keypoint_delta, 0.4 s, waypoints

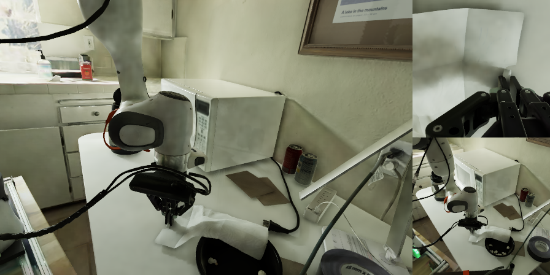R -63 431 459, 0 100 -1, -98 0 21, 8. Camera 444, 3 36 93, 100 -9 0

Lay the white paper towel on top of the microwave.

R508466499491499501508499498
